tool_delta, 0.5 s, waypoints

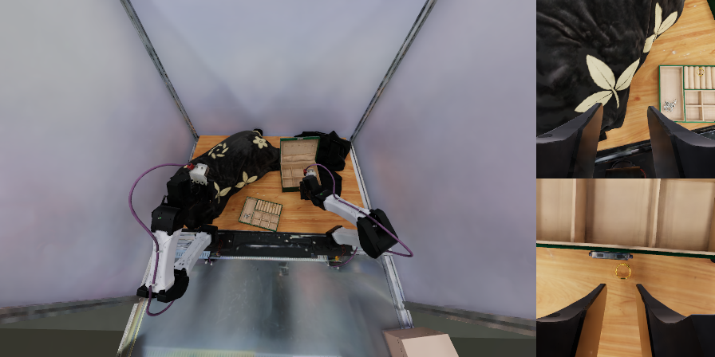R 192 892 436, -9 74 67, 99 1 12, 32. L -265 661 343, 22 56 80, 97 -1 -26, 45. Camera 949, -2 86 51, 100 2 0

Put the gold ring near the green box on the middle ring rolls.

R487500526500499499501 L500500500501501500499
